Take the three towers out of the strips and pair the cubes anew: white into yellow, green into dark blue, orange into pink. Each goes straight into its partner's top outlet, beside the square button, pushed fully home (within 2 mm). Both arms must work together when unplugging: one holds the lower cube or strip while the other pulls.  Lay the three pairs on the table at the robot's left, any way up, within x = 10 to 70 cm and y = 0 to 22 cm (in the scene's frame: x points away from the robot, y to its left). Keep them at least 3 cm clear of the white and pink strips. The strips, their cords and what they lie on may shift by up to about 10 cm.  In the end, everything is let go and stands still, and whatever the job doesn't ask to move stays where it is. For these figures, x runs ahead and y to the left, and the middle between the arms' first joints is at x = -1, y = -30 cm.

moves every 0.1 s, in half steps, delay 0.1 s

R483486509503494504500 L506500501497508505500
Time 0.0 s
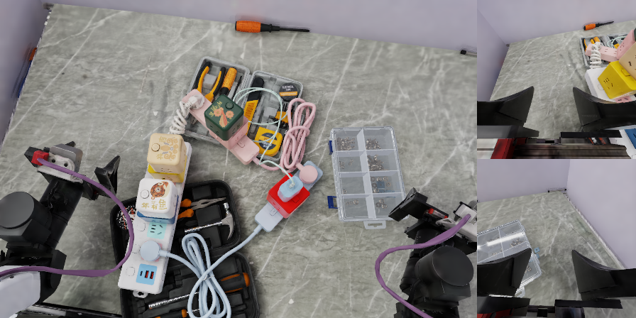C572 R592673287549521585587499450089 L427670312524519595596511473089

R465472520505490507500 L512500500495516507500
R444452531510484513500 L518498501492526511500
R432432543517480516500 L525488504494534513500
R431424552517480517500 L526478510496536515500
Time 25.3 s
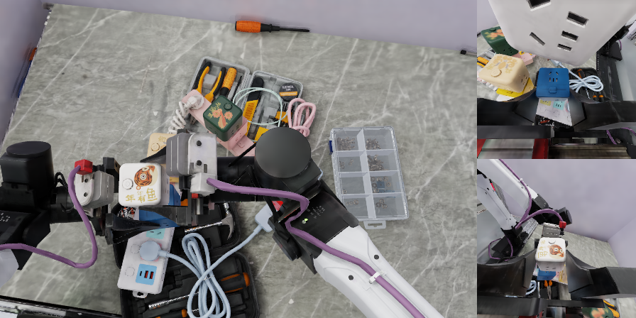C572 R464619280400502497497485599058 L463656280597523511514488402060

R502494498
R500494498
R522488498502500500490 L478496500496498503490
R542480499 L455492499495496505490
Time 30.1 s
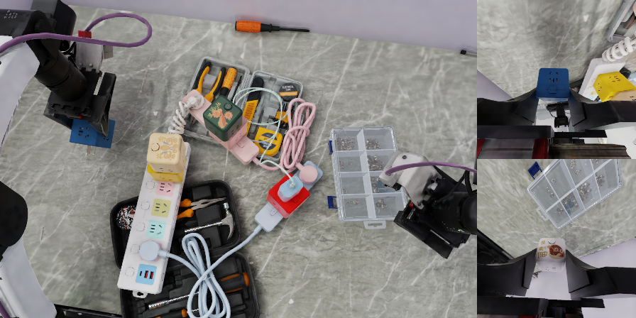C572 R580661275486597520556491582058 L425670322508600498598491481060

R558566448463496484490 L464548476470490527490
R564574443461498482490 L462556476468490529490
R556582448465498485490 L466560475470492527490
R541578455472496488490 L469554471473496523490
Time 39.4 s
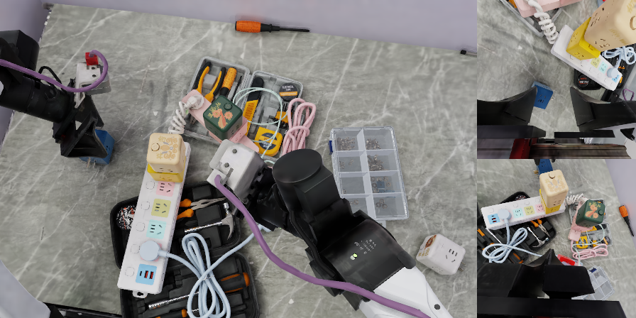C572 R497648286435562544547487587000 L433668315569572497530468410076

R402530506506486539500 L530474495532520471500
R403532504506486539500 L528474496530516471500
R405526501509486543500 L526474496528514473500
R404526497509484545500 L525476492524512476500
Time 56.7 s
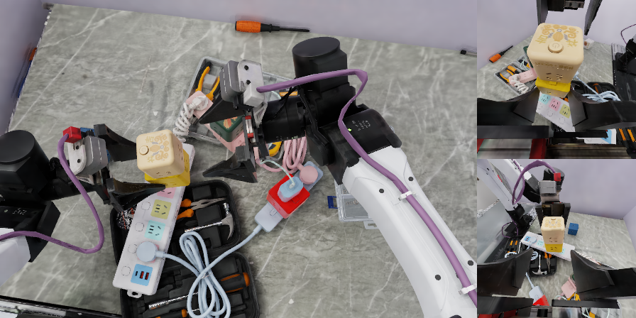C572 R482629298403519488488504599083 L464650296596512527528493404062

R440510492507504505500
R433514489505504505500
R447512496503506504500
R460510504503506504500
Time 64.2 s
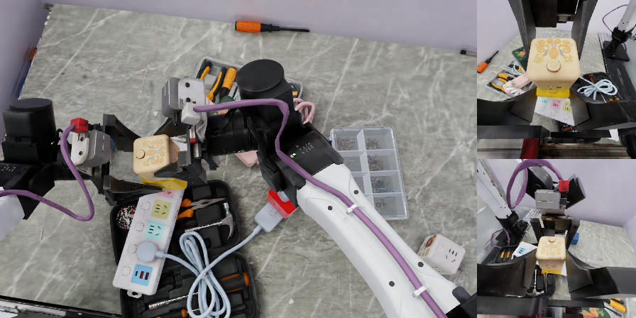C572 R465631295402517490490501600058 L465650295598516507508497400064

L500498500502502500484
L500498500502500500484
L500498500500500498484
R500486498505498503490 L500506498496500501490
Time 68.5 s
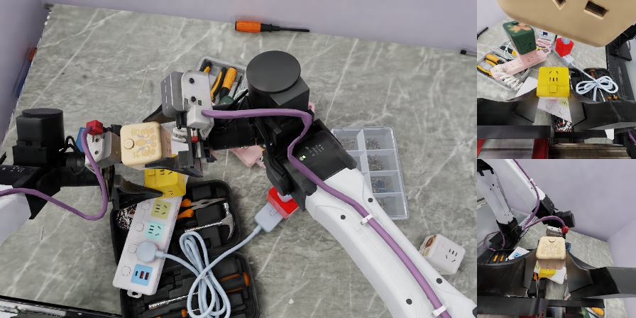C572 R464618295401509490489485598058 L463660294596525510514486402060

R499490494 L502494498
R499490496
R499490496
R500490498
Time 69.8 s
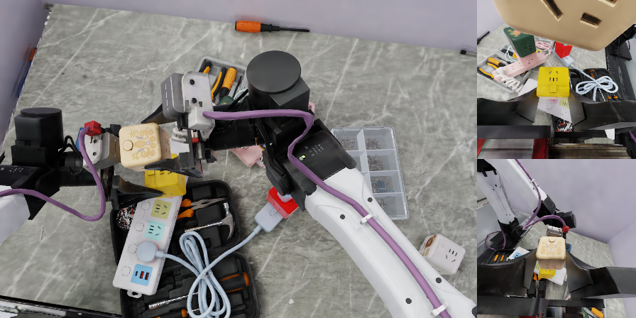C572 R464617294401508488487485598058 L462658294596525510513488402060

R590478532496518490490 L435498513486488512490
R601474538498522488490 L440512506476488514490
R601474538497526484490 L453522499472490515490
R597478537497528482490 L460528502472488517490
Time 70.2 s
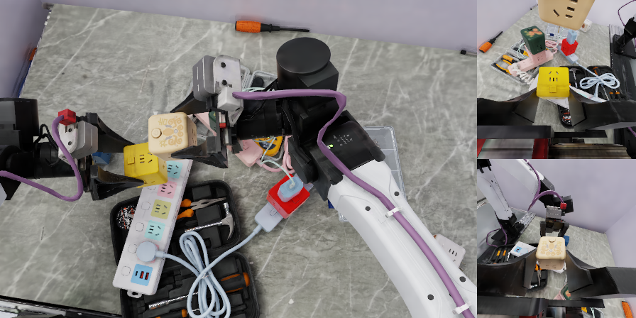C572 R475618300401513495494490599058 L454654299595527515518490402060

R591484534497530480490 L465532500473488519490
R595496533494532477490 L459530507471484523490
R599504535494534475490 L448530519468480526490
R588502528494530479490 L449528521470478525490
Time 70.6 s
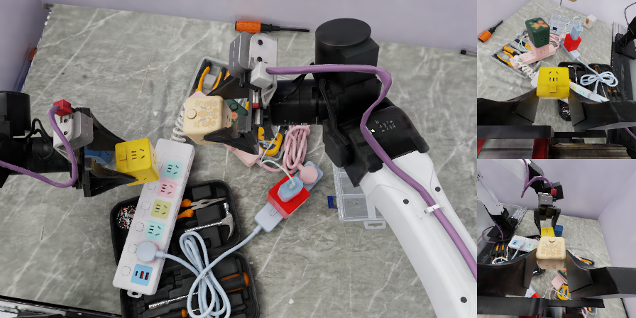C572 R486618306402521507506494600058 L450654300593534517523486404060

R580502521496526478490 L444530517464476528490
R573502514497522480490 L441532514458474529490
R581502513496524478490 L441530512458474529490
R594510517496526476490 L442532507460474527490
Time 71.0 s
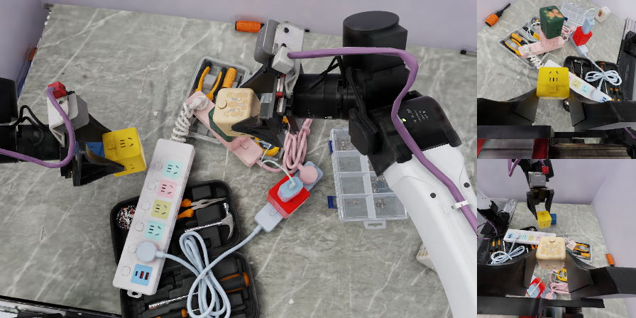C572 R496621311406530516516497599058 L445654305588543521531483406060

R579508513496522478490 L457534495465480520490
R585510511496522478490 L458532493463480520490
R584512509496522476490 L455530497463478522490
R586520508494520475490 L450526502463476522490
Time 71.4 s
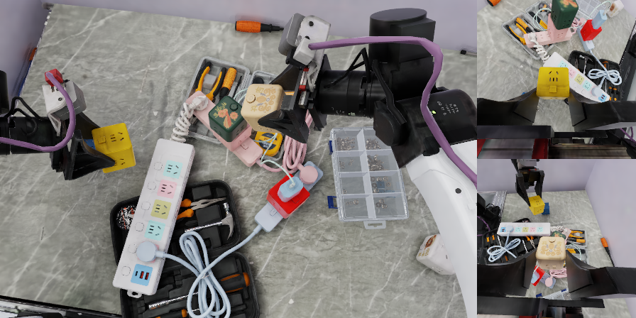C572 R507624314412540526527498596058 L440655307581553524541478411060

R590520508494522475490 L441526501460474527490
R586520506494520475490 L437528500456472529490
R590534504490520473490 L439530496456472529490
R596540503487520472490 L444530491458474527490
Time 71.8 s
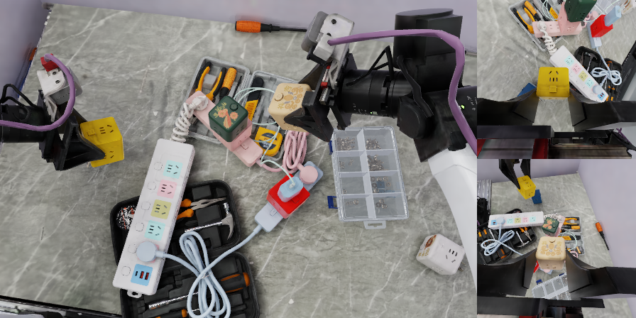C572 R518628316419549533536498593058 L434655310574563525550474418060

R575530502490514477490 L455530483463478520490
R579538501488514476490 L455528483465478520490
R583548499484514474490 L453528485463478522490
R593556497481516471490 L447526488463476524490
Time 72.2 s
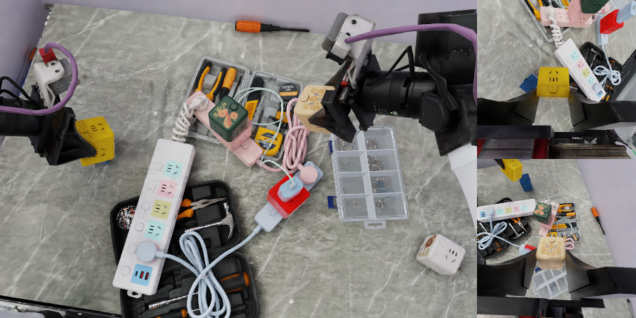C572 R528631317427558537543497590058 L430655311567571524558471424060

R601558496479518471490 L440526492460474529490
R600556492479518471490 L433528487456470531490
R595552487479516471490 L435530484456470531490
R592552483479514471490 L438530480458472529490
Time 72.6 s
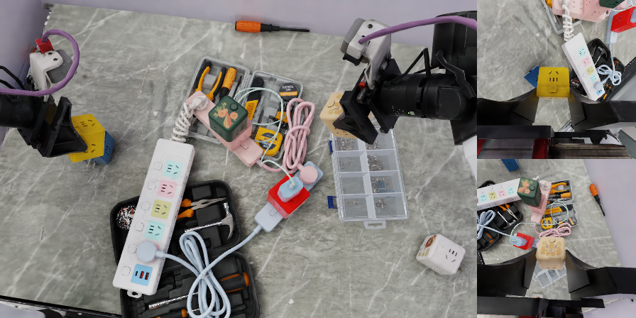C572 R540638318438569538551498586058 L424656313557579522567470432060

R596552480479512471490 L442532477460474529490
R602556479477512469490 L442530477460474529490
R606558477475514470490 L440528479460474531490
R582544479480510475490 L450526478465478524490
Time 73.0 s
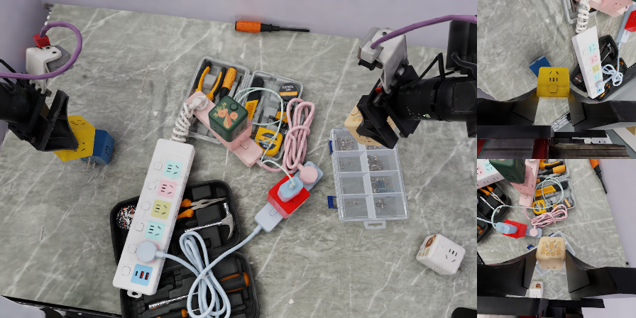C572 R552644318449578536556498583058 L419657314547586518576471441060

R579544473478508475490 L444528477466478526490
R580544471478508475490 L437530476462476530490
R569536473480506479490 L442528477466478528490
R574540472478508479490 L442528479466478528490
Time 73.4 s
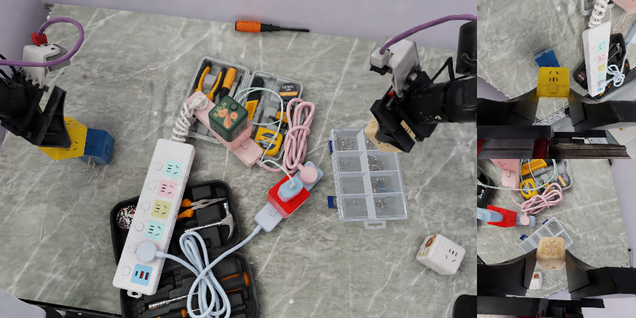C572 R562649317459585533560498580058 L414658314539591513582473449060

R572540470477506481490 L445528472466478528490
R582544466474508478490 L439528475464478530490
R593552461470508477490 L435530476465476532490
R596552456470510475490 L433532474465476532490
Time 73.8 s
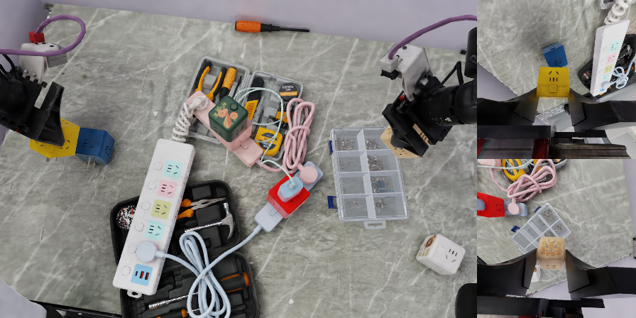C572 R571654316467590529563498577058 L410660315530595509587477457060

R598554452467510473490 L430534471463476534490
R597552450467508473490 L426534471463476536490
R597552448465508473490 L425534474463476536490
R579540453470506479490 L435530472467480532490
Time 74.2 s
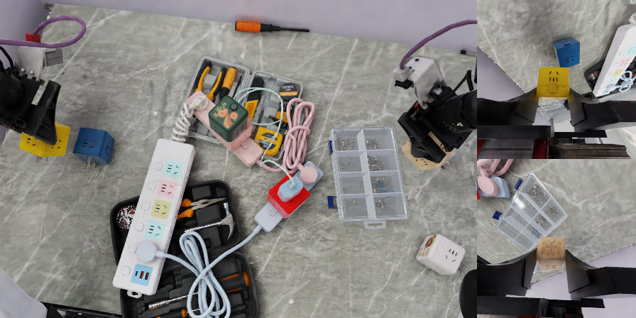C572 R584662313479595521567499574058 L403664316519598503592483465060

R581542450468506479490 L434532470467480532490
R583542448466506479490 L432534467465480534490
R590546445464506477490 L426538469464478538490
R575540447469504481490 L434532468467482532490
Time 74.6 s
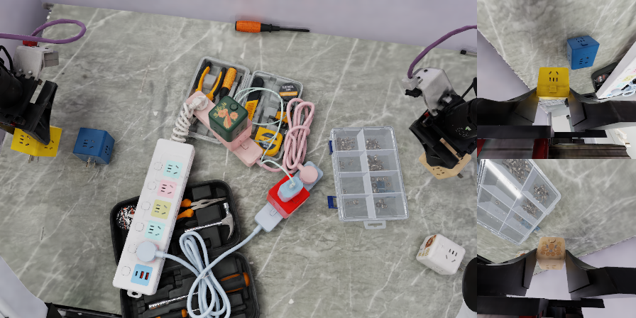C572 R594668310488598513570499571058 L397668317509599496596490472060

R560546448471504484490 L440544467470484529490
R543546452476502488490 L448546464472486525490
R533552454476500490490 L452550465474488525490
R527550455477500494490 L458548468477490522490
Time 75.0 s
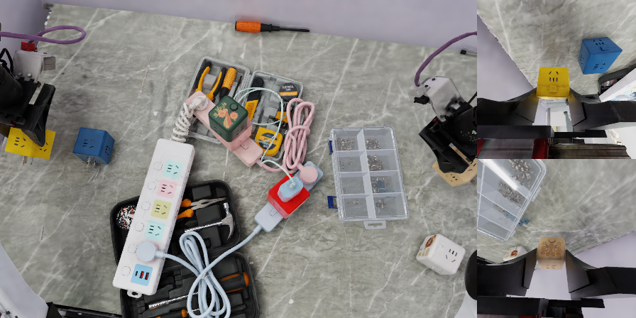C572 R601673308495600507573499569058 L393672317502600491597496478060

R524550460479500495490 L464552467479490518490
R520546462481500497490 L470550464478492516490
R516546463481498497490 L472548466480492513490
R514542461481498497490 L472546466480494513490
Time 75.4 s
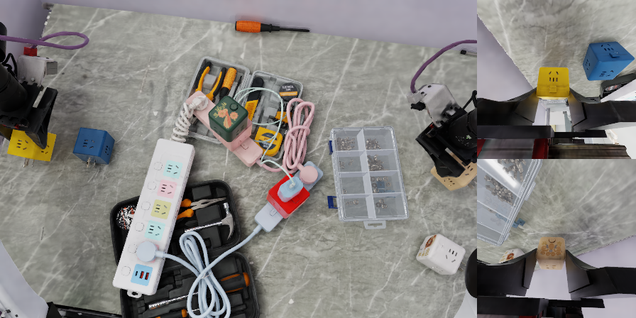C572 R603678308496600505573499568058 L391676318500599490598498479060

R514536461483498497490 L472540466480494513490
R512534462484498499490 L472540466480494513490
R512534462484498499490 L472540464480494513490
R512530464484498499490 L474542462480494513490
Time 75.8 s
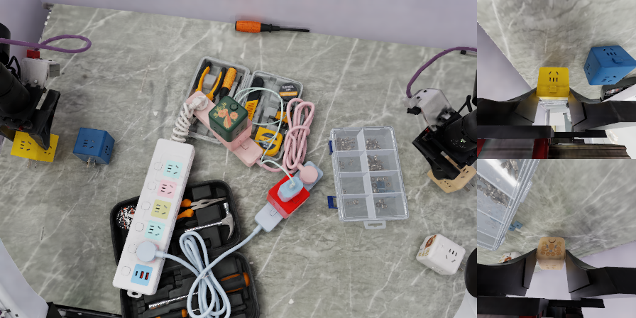C572 R603682307496600505573499569058 L391679318499599490598498479060

R512530462484498499490 L474542462480494513490
R512526460482498499490 L474534462480494513490
R511524458482500499490 L474528464480494513490
R512518460482500499490 L474524464480494513490
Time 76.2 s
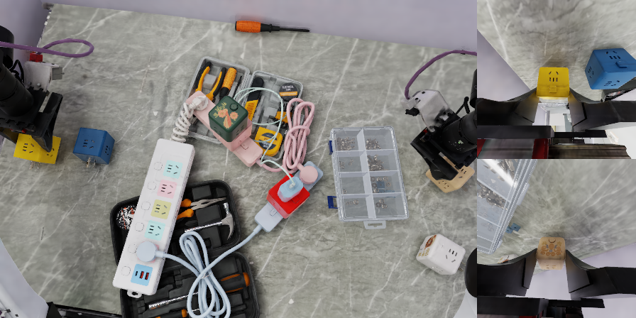C572 R603684308497600506573498569058 L391681318499599490598499479060

R511518458482500499490 L474524462480494511490
R511518458480500499490 L474524462478494512490
R511518458480500499490 L475524461478494512490
R510518460482500499490 L478520463480494511490
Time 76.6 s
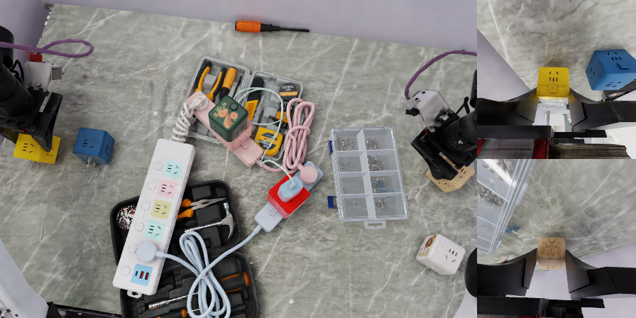C572 R604684308497600505573498569058 L391682318498599489598499480060

R505512467486498500490 L482510466483496509490
R500504476490498500490 L490500475489498506490
R497500484494498501490 L496500487494500503490
R497500484494500501490 L499498494
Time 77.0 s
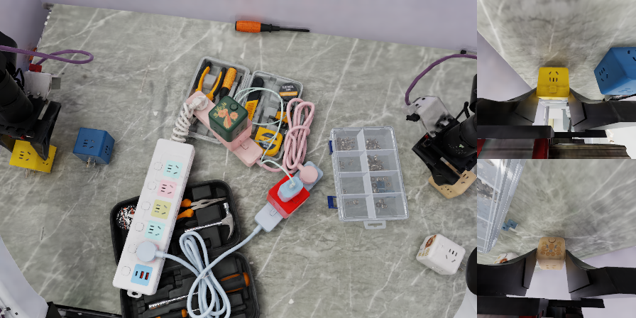C572 R605686305498600501572501569058 L388685314495598482598502482060

R497500484494500501490
R497502484494500501490
R498500486 L502498502
R498500486 L502498502
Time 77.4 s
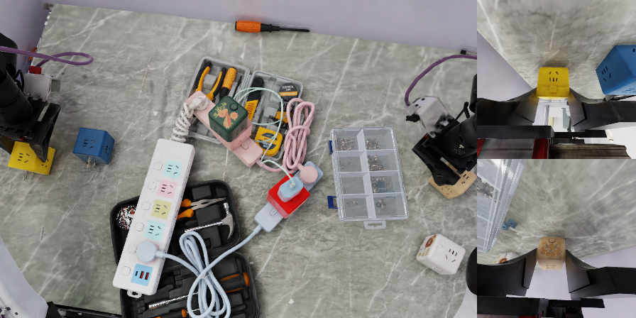C572 R605686305498600501572501569058 L388685313494598481598503482060

R496500487 L502498502
R496500487 L502498502
R496502487 L502498502
R496502488 L502498502
R496502488 L502498502
R496500490 L503498504
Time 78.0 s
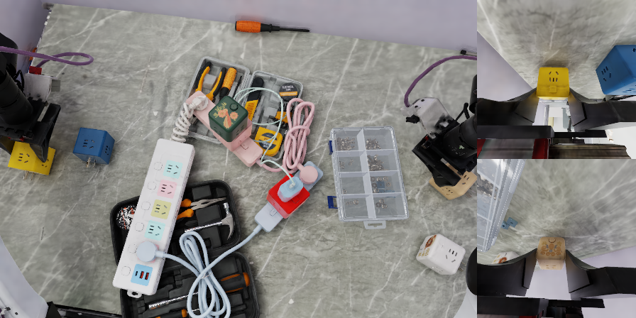C572 R605686305498600500572501570058 L388685313494598480598502482060

R496500490 L503498504
R494500491 L501498504
R495500493
R495502493
R495502493
R495500495
R495502495
R495502495
R495502497
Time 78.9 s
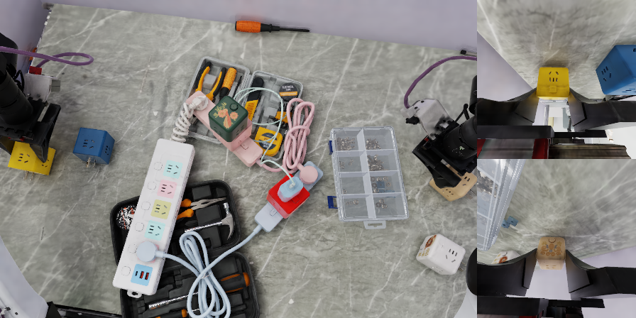C572 R605686304498600499572502570058 L388685313494598480598502482060

R497500496498502502519 L500498502500500500517
R498500498498502502519 L500498502500500500517
R498500498500502502517 L500498502500500500515
R501498516508502499500
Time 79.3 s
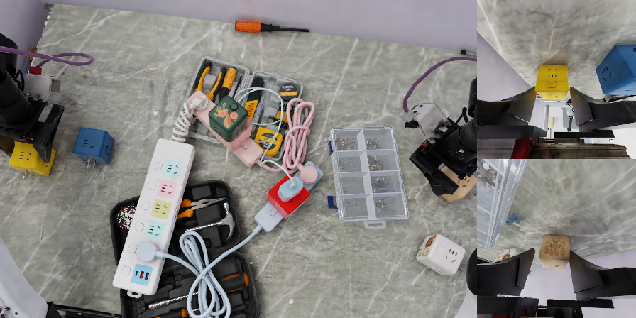C572 R605686301497600495572505570074 L388685313494598480598502482075

R502498522510500498500
R502498524510500498500 L499498504
R504496524510500498500 L499498504
R504474522508500499500 L501476506504500499500
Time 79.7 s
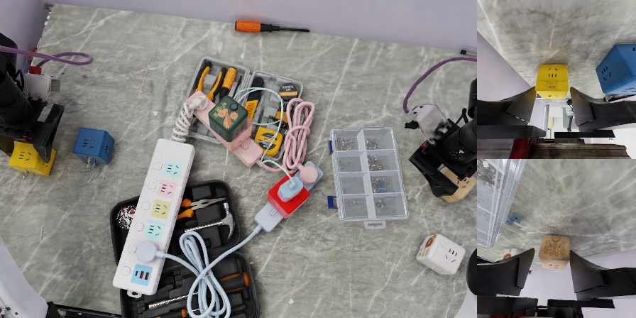C572 R605687301497600495572506569075 L388684313494598481598502482076

R501450518508500499500 L503456506506500499500
R499418506 L505424507514500498500
R496400490502498500500 L509400507524500496500
R488412463498494502513 L514406502529502493500
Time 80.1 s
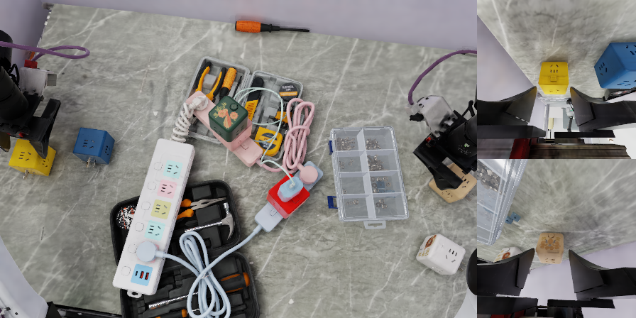C572 R605682303498600498572502569075 L387680314494598483598503482076

R485422446498492502513 L518418497535502492500
R480440424498488502509 L519446493537504492500
R478454412498484502500 L520478489537504490500
R480468416500482500500 L515498493541504489500
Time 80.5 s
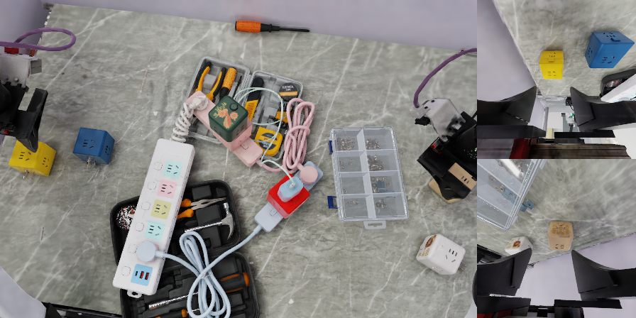C572 R603674296497600495571505570088 L390667312496600497598504482076

R486478429504482499500 L512502502547502488500
R488484439508482497500 L505500507549502490500
R490486439508480497500 L504496513549502492500
R489486433509480494500 L503498516549502492500
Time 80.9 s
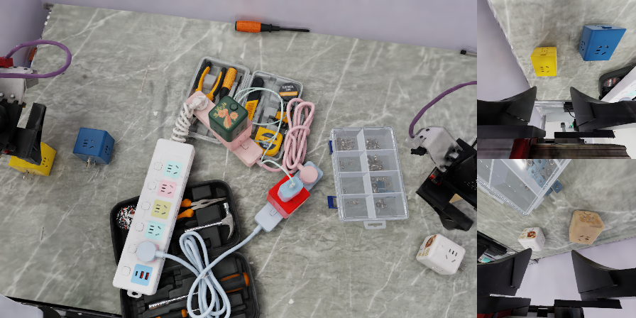C572 R599672282496600492567508574088 L393667307501599510598501483076

R488484427511478494500 L502504514549502490500
R491484433511480494500 L500506514543502491500
R492484440511480494500 L498506514543502491500
R496488448511482494500 L499504516543502493500
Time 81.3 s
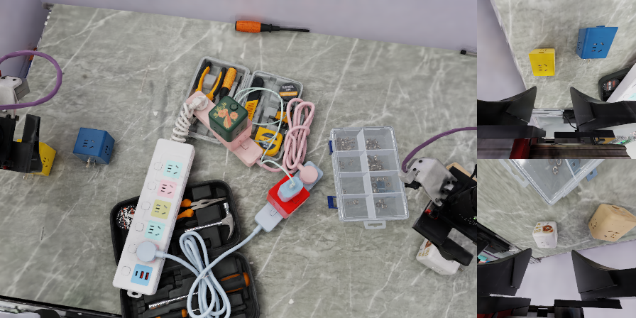C572 R596672270497600494562507578088 L393668304504597524599500484076

R500494465507486495500 L498510511547502490500
R503494483503488495500 L497508507551502490500
R508494501503492495500 L494506511553502491512
R509496503501492496500 L493504517554504493512
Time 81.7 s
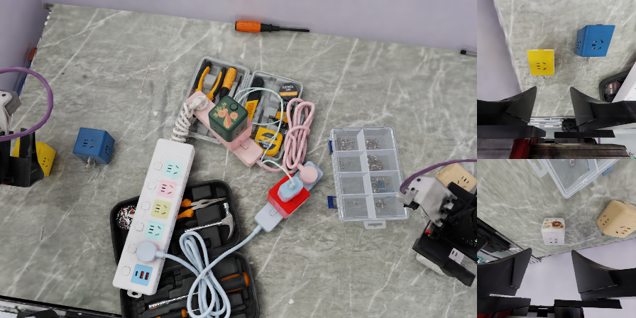C572 R595671264498600498558503581088 L393671300508591540599498486077

R506496501501494496500 L491502522554506493509
R506498499501494496500 L491504522554506493500
R506498499 L489502520554506493500
R504498497 L489498520554506495500
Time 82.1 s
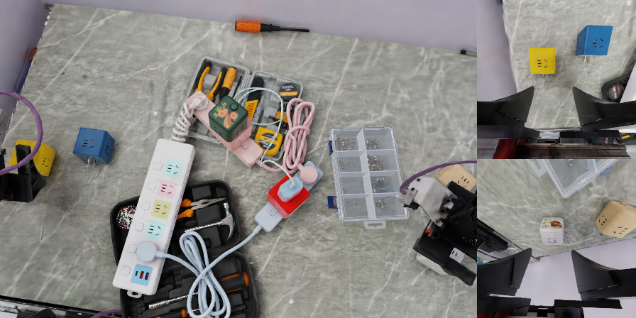C572 R595671264499600498557502582088 L392674298511582556599495488087

R502496498 L485492523554508497500
R500496498 L485488523555508499500
L483486521555510501500
L485484519553510504500
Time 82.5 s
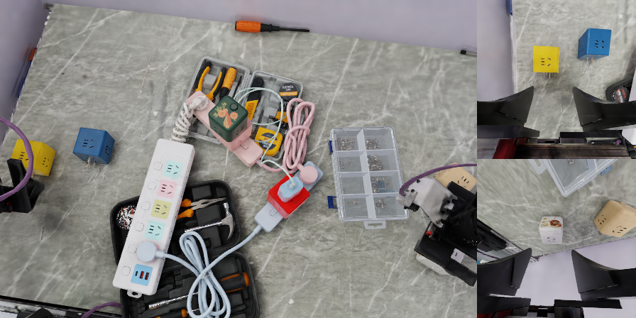C572 R596670264500600499556501583088 L389676297512571569599494489087

L485482519551512504500
L489478520545512505500
L489476518543512505500
L490478514544512507500
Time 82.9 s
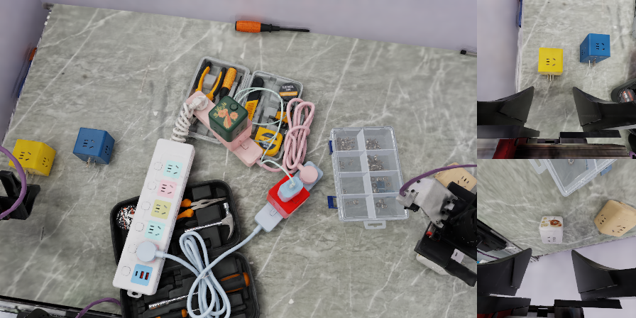C572 R596670264500600499556501583088 L387676296513559580599494488087

L494482511537512506500
L500484510530512507500
L502482514523512506500
L504486512517510507500
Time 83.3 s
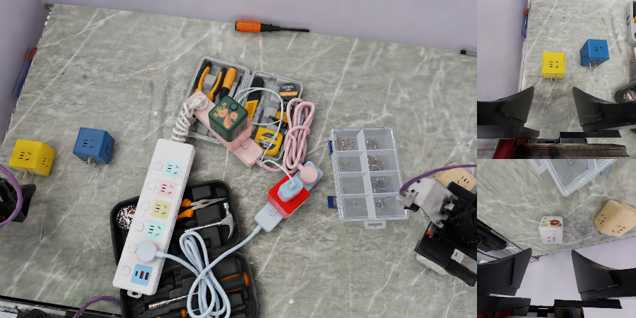C572 R596670264500600499556501583088 L385675297514550586599496486087

L505492507515508504500
L505496505511506504500
L505496503511504502500
L501496504507502503500
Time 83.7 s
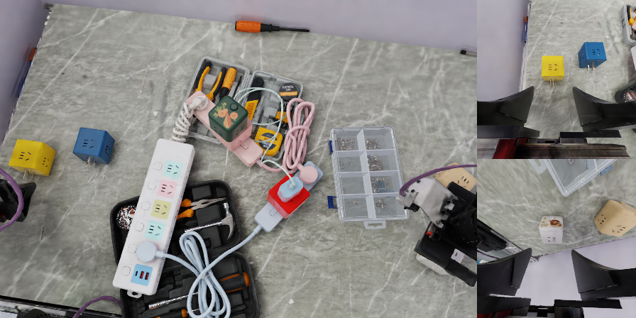C572 R596670264500600499556501583088 L386674298516546587599497483087

L497494505505502503500
L496496503
hold
hold
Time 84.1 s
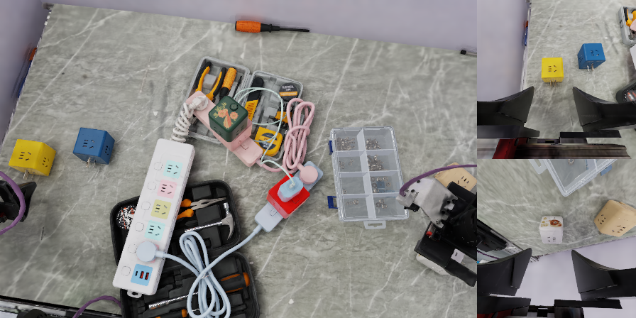C572 R596670264500600499556501583088 L386674298517544588598499482087

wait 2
R500522498 L500516512500496500500
R499542496502496498500 L502530524502496498500
R499558496 L504542536502494498500
R503560504505496495500 L505546542502492498500
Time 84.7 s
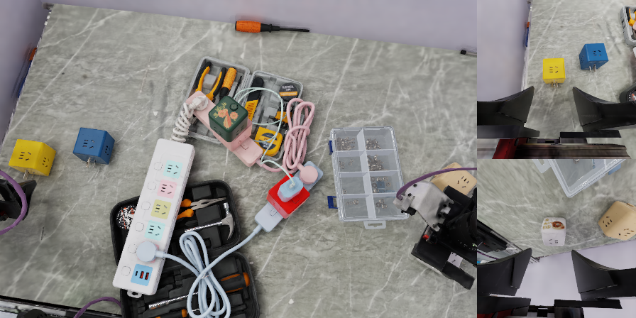C572 R595674262499600496556503583088 L386676300517543589598499482087

R507550517509496494500 L501532546504490501500
R510546525511496494500 L496518549505490503500
R510544523509496494500 L494512548505490503500
R509548521505496495500 L493510546505490503500
